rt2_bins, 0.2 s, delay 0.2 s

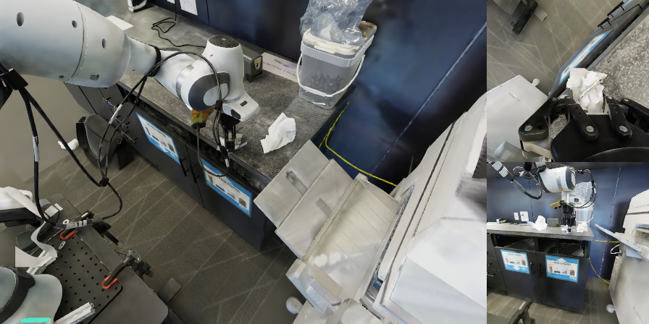R 665 -83 29, -2 0 -100, 73 68 -1, 44. Camera 290 -459 636, 46 39 -80, 65 -76 0

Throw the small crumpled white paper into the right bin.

0 128 129 147 128 128 128 244
